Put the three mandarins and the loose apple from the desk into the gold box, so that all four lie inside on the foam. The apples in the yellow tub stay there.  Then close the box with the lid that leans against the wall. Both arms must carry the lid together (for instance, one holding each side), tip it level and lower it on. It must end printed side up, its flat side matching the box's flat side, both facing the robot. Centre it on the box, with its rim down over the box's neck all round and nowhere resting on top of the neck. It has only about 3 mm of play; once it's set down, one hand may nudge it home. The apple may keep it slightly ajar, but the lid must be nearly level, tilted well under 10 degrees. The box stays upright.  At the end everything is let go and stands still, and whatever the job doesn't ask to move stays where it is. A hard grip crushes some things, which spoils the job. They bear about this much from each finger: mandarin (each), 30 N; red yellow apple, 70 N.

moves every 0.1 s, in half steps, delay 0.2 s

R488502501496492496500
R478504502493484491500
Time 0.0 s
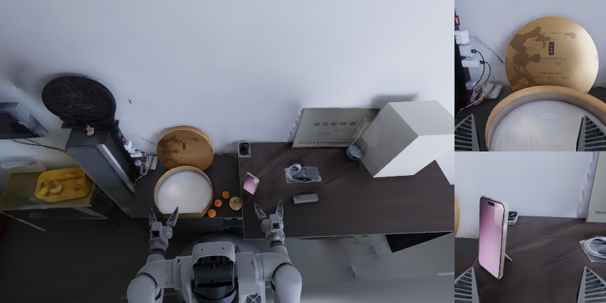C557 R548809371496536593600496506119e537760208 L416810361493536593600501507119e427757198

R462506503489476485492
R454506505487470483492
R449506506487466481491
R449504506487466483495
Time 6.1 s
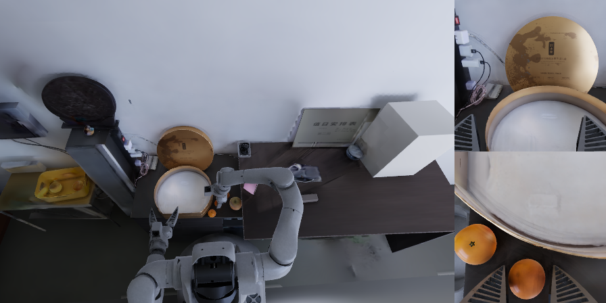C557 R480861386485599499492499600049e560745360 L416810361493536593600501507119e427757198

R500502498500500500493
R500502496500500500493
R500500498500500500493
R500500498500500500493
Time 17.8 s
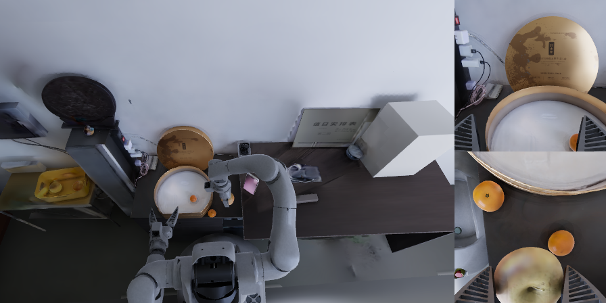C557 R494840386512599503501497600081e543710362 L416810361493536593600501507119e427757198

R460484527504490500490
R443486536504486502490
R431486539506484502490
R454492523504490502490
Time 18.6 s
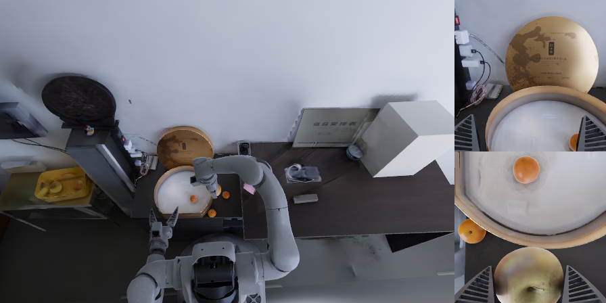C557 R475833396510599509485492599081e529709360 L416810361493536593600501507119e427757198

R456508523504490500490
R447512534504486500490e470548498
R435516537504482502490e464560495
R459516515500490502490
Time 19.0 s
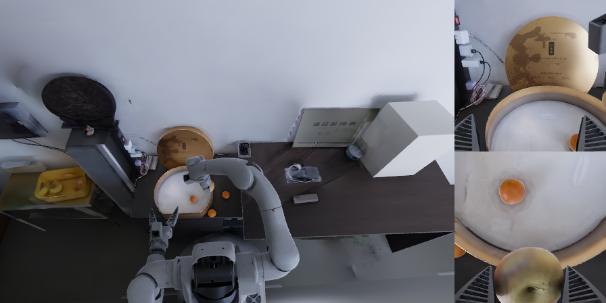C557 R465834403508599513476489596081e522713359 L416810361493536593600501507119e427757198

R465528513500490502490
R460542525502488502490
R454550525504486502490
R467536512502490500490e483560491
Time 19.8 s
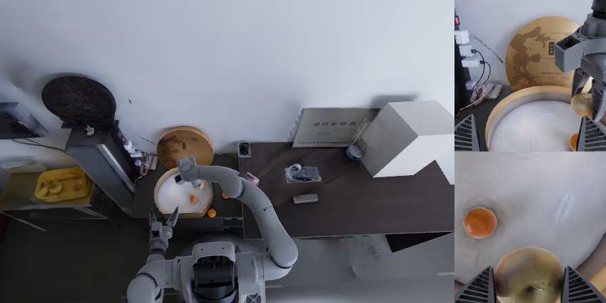C557 R451845411504598517462486592081e512733356 L416810361493536593600501507119e427757198

R496524506e500536496
R496520504500496500490e502534496
R504522498
R502514502
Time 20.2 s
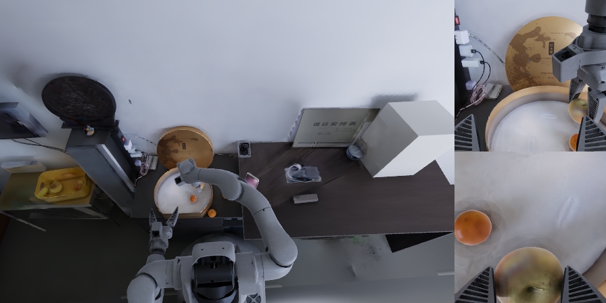C557 R450850411504598518460485591081e511739355 L416810361493536593600501507119e427757198

R498510504
R498510504
R500512502
R500510502502498500490e506522498
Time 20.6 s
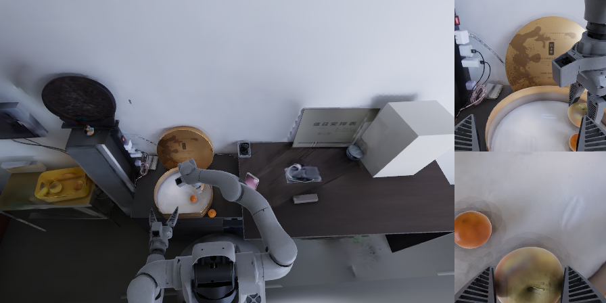C557 R450853411504599517460486591081e511742354 L416810361493536593600501507119e427757198

R502506504502498500523e508518501
R510508497498500500523
R506502500500500498517
hold
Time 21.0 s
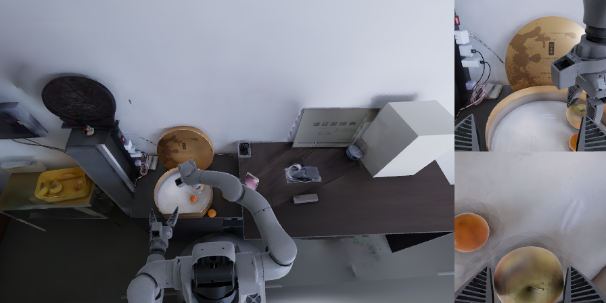C557 R449854412503598518459485590093e512745354 L416810361493536593600501507119e427757198

hold
R506502502
R504502502
hold
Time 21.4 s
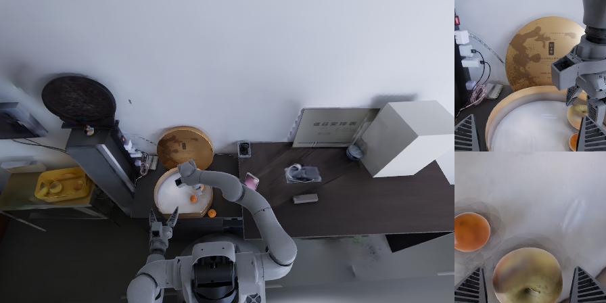C557 R449854412503598518459485590103e512745354 L416810361493536593600501507119e427757198

hold
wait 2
R504472498498506502500
R508444497498514502500
R531424494496526504495
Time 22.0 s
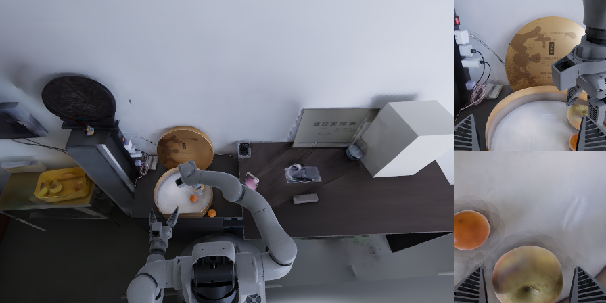C557 R450854411504598517460486590103e512744354 L416810361493536593600501507119e427757198

R549422490496534506495
R567440495496538506490e564468529
R573460491496536504494e565486523
R557484492496526502500
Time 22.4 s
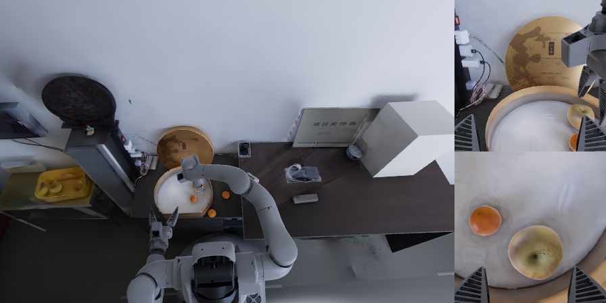C557 R456842409504599513477488597096e518736358 L416810361493536593600501507119e427757198

R553494486496524504494
R560496480494528506493
R559500484494524502500
R559504484494526502494
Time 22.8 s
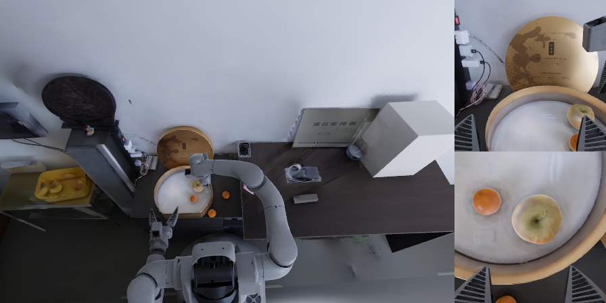C557 R467837407503599510497490599087e528735362 L416810361493536593600501507119e427757198

R562506478494530506494e556500506
R557508482496524504500e550490506
R554506496498524502493
R553512490496528504493
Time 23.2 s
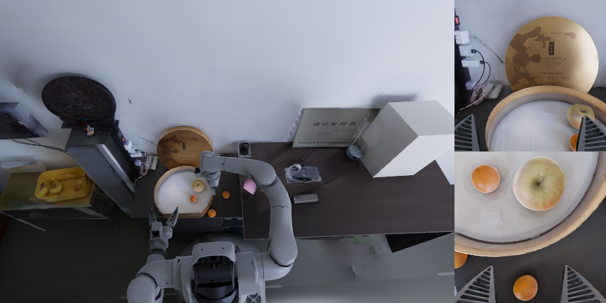C557 R477839403502600505514495599078e537737363 L416810361493536593600501507119e427757198

R549512490496524504500
R532520494498518502500
R521526493498514502500
R515526493498510502500e514496499
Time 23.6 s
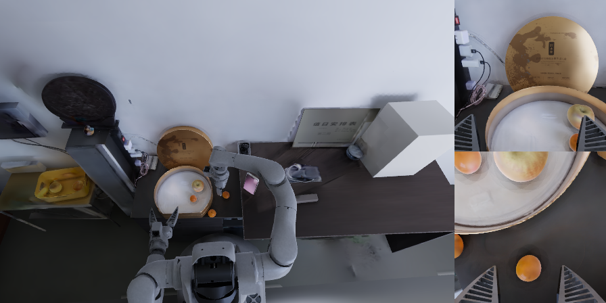C557 R488841401501600503532497595071e547737363 L416810361493536593600501507119e427757198

R510522495498508502500e512484501
R499506510502508504500
R497504508502506502500
R502508502500506502500
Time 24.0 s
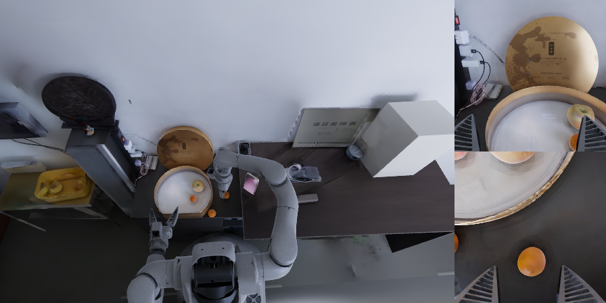C557 R491847399501600501538499592071e550737363 L416810361493536593600501507119e427757198

R500508498e504476502
R498508500500504502500e502466502
R491496511502504504500
R493498510
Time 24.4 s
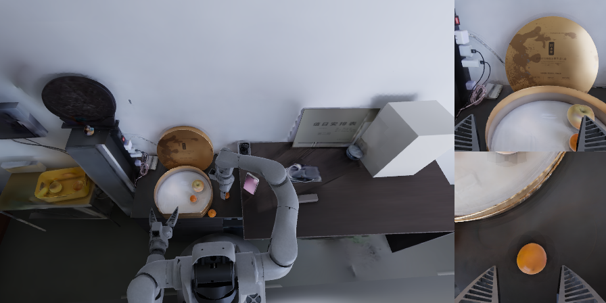C557 R493850398501600499542500591071e551736363 L416810361493536593600501507119e427757198

hold
Re498484502
Re498484502
R490492505
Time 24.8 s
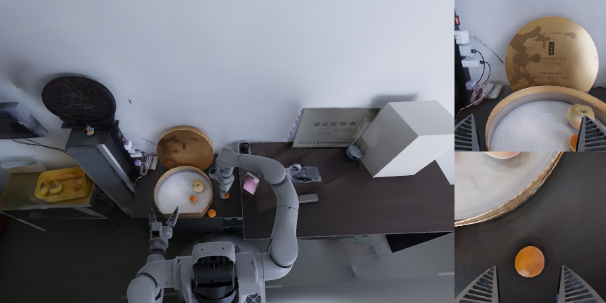C557 R493850399500600500543500590071e551734363 L416810361493536593600501507119e427757198

R492494501
R494496502
R494496502
R496498502
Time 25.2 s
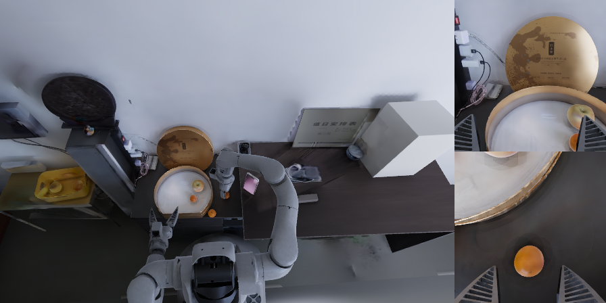C557 R493850399500600500543500590071e551732363 L416810361493536593600501507119e427757198

hold
hold
hold
hold
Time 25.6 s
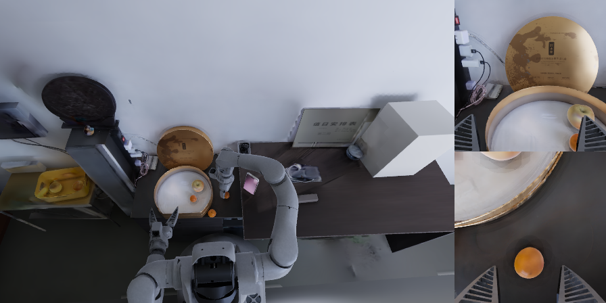C557 R492850400500600500543500590071e550733363 L416810361493536593600501507119e427757198

R500522498
R498544500
R502554500500500498495
R502552498500500498495
R502542498500500500493e492510499
R504532498500500500493e494500500
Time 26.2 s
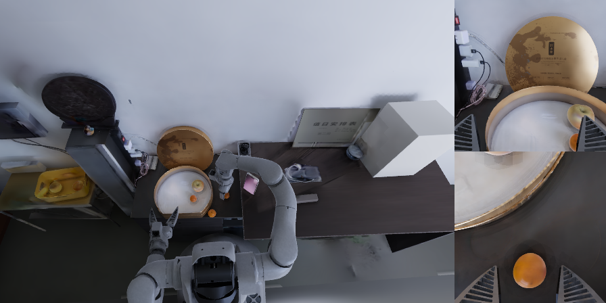C557 R492856400500600500543500590068e549736363 L416810361493536593600501507119e427757198

R496510504502500500493
R498502504502500500493
R502500504500500500493
R502500502500500500493
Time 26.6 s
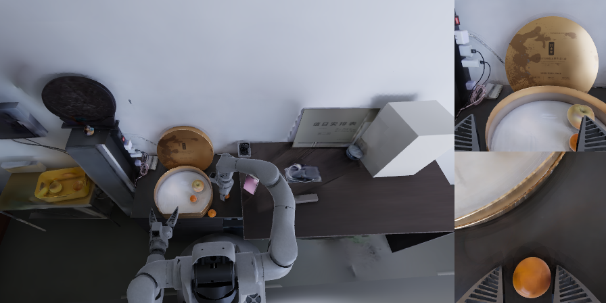C557 R492862399500600500543500590057e548737363 L416810361493536593600501507119e427757198

R506500506502500498493
R506500504502500498493
R502500498500500500493
R500500498498500500493
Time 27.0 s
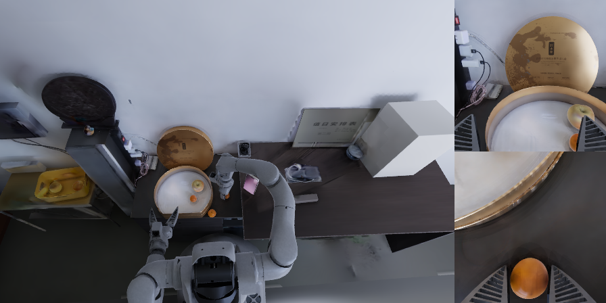C557 R492862400500600501543500590046e548737363 L416810361493536593600501507119e427757198

R500500500500500500493
R504500504500500498493
R502500498500500500493
R502502500500500500495
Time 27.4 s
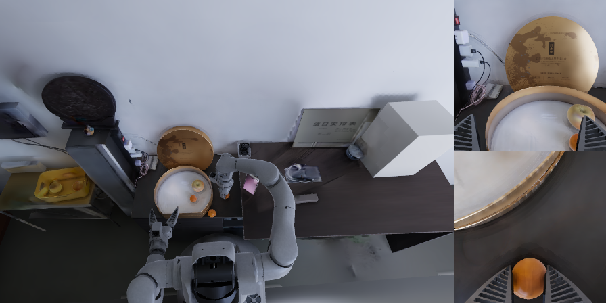C557 R492861400500600500543500590037e548737363 L416810361493536593600501507119e427757198

R500500500500500500495
R498488500500500500507
R500476500
R500452500
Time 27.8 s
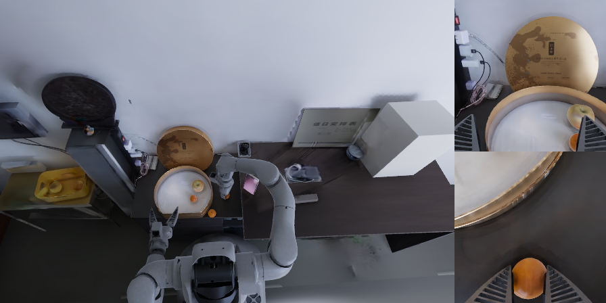C557 R492862400500600500543500590036e548737363 L416810361493536593600501507119e427757198

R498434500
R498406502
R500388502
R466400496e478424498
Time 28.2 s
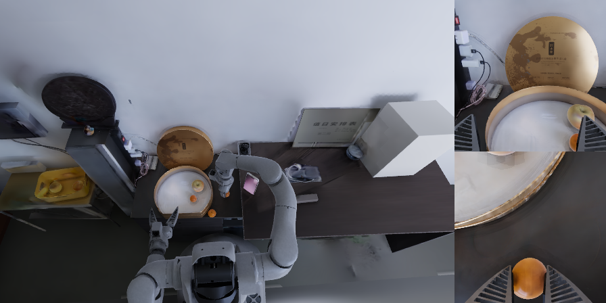C557 R492851399500600500543500590036e549731363 L416810361493536593600501507119e427757198

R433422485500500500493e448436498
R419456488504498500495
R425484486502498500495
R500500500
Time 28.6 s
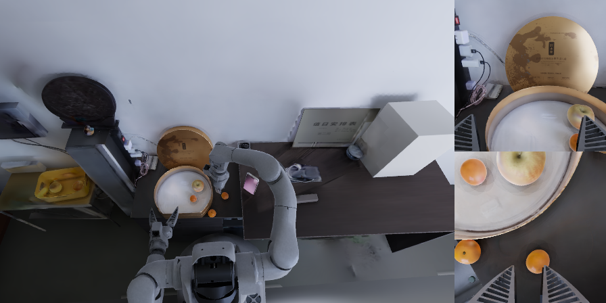C557 R484835397499600500544501590028e545719363 L416810361493536593600501507119e427757198

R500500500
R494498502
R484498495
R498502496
